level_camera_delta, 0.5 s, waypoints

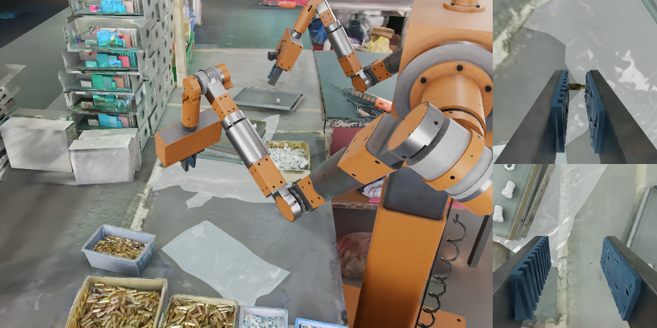R 86 573 1394, -43 90 1, 1 0 100, 37. L -153 622 946, -14 91 39, 80 -13 59, 11. Camera 760, 0 55 83, 100 0 0

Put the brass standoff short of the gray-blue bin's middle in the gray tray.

R500500500500500500501 L594505660526546522494
